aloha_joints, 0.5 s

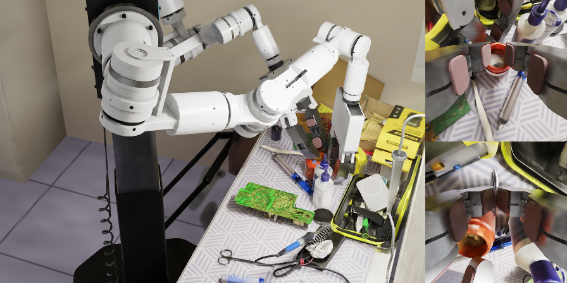R joints 165 -110 29 28 56 -93 -133, 582 -121 7, -4 2 -100, -9 -100 -2, 16. L joints -112 -104 157 -102 -1 91 -27, 533 -82 81, 40 -41 -82, -72 -70 0, 35. Torso joints 362. Base. Camera 4 -1627 1310, 11 80 -60, 99 -14 0
[-1.954, -1.816, 2.732, -1.782, -0.018, 1.586, -0.473, 0.34, 2.880, -1.920, 0.503, 0.492, 0.983, -1.625, -2.323, 0.15, 0.362, 0.000, 0.000, 0.000]

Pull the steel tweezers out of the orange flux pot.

[-1.954, -1.816, 2.732, -1.782, -0.018, 1.586, -0.473, 0.34, 2.886, -1.910, 0.515, 0.511, 0.981, -1.647, -2.318, 0.15, 0.362, 0.000, 0.000, 0.000]
